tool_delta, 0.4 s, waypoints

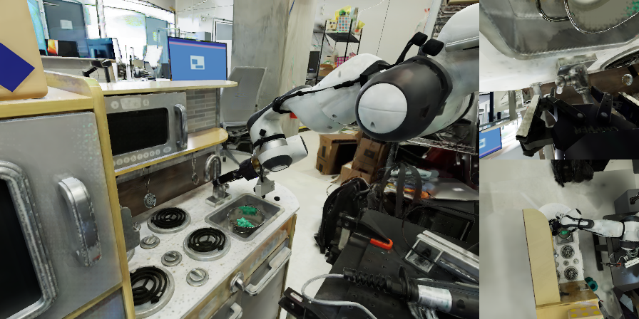R -52 421 837, -78 57 27, -47 -24 -85, 88. Camera 484, 2 36 93, 100 -5 0

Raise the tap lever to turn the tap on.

R503501511500501500501
